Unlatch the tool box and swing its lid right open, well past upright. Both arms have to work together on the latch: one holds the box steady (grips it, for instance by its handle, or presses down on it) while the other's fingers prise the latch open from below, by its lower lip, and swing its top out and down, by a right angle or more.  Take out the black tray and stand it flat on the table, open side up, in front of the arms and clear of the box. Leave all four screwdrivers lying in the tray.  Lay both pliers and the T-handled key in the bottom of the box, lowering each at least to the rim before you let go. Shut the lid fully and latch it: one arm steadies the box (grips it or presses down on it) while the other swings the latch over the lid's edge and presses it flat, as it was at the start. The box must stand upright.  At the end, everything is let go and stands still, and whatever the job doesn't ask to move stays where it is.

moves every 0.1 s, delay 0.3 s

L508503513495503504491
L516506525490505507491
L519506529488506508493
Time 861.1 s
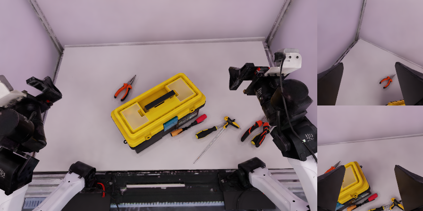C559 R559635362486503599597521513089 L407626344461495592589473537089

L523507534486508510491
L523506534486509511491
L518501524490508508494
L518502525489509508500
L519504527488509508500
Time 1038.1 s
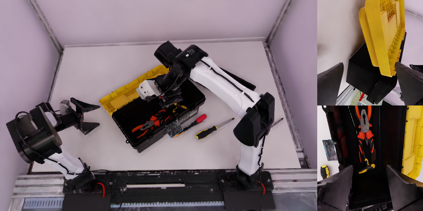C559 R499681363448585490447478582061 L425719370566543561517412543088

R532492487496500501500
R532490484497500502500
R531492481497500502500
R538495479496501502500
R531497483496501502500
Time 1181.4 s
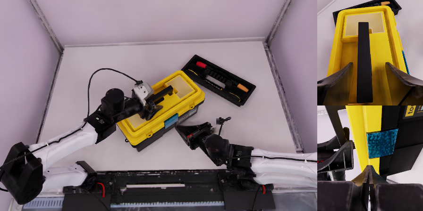C559 R510695343447523582512597480001 L493687365581523554553507416059

R517498499492496490535 L497444512504496495511
R516504497490495488521 L496435513504495494507
R515508496490494487535 L485437507505495494508
R512509495490494488522 L478444501505494495500
R509510493491493489516 L473454498505494496500
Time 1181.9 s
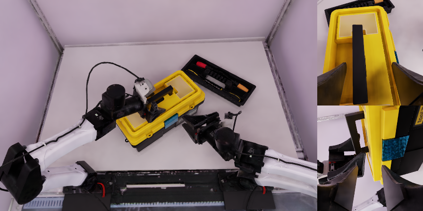C559 R518685347449525583509597477058 L494680364583525550551503414082

R504513492492493491500 L475460497505495496500
R501516491494493492500 L478465500506495497500
R498516491495494494500 L481470502506495497500
R498514492496495495500 L483470504507495497500
R498512493496496496500 L485469506508495497500
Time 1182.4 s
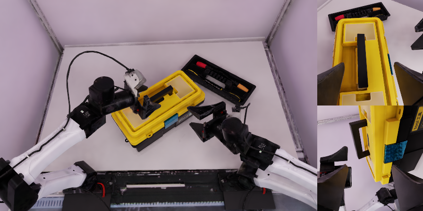C559 R522683348450532580516595472079 L488670360583525550552498415085

R498511494497496496500 L486467507509495496500
R498511494497496496500 L487467507510495496500
R498510494497496497500 L487467507510495496500
R498510495497497497500 L488467507511495496500
R498510495497497497500 L490468509511495496500
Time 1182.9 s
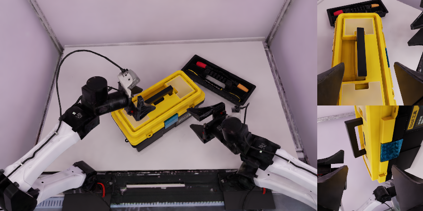C559 R522684347450534579518594471079 L484668358583527549552495415085

R499510495497497497500 L492470510511495497500
R499510495497497497500 L493471511511495497500
R499510495497497497500 L493471512511495497500
R499510495497497497500 L494472513511495497500
R498511495497497496500 L494472513512495497500
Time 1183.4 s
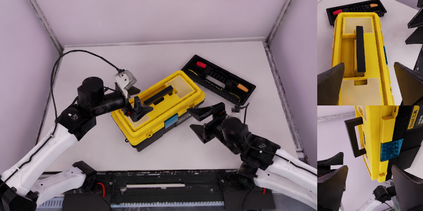C559 R522684347449534579518594471079 L483667356583527549552494415085

R499510496497497497500 L494471513512494496500
R499508497498498497500 L494472514512494497500
R499506497498498498500 L494472514512494497500
R499506498 L494472514512494497500
R499505498 L494472514512494497500
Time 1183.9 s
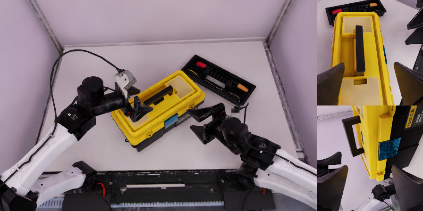C559 R522685346449536578519593470079 L483667356583527548552493415085

R499505499 L494472514512494497500
R499505499 L494474513511495497500
R499504499 L495479511510495497500
R499504499 L496486508507497498500
R500504499 L498493505505498499500
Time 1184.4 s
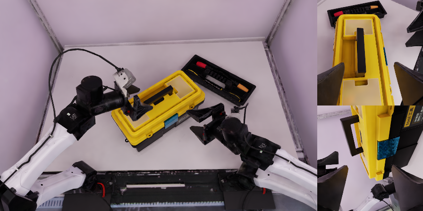C559 R522686346448536578520593470079 L482663358582523552554496416085

R500504499 L499495504504499500500
R499504499 L499496504504499500500
R499504499 L499496504504499500500
R499504500 L499496504503499500500
R500504500 L499496504503499500500
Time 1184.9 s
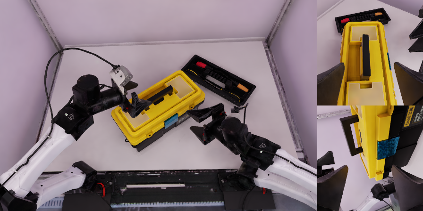C559 R522686346448536577520593470079 L482661359582520553555498416085

R499504499 L499497504503499500500
R499504499 L499497504503499500500
R499504499 L499496504503499500500
R499504499 L499497504503499500500
R499504499 L499497504503499500500
R499504499 L499497504503499500500
R499504499 L499497504503499500500
R499504499 L499497504503499500500
R499504499 L499497503
R499504499 L499498502
R499504499
R500504500
R500504500
R500503500
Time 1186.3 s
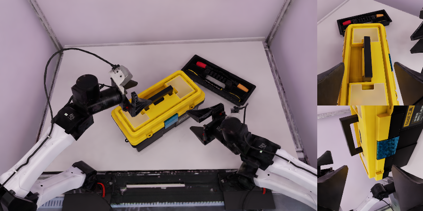C559 R522686346448537577520593470079 L481660359582519554555500416085

done
